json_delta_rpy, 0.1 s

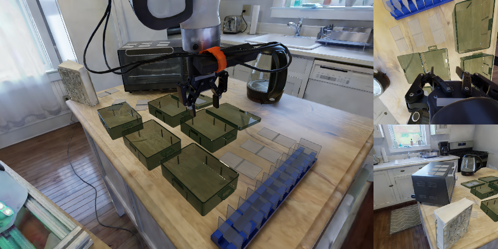R 447 -343 117, 7 -3 -100, -85 51 -7, 72. Camera 9 -560 384, 71 45 -54, 52 -85 -4

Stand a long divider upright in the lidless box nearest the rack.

{"arm": {"position": {"x": 2.3, "y": -10.0, "z": -5.0}, "rotation": {"roll": 0.0, "pitch": 0.3, "yaw": 1.2}, "grip": 0.83}}
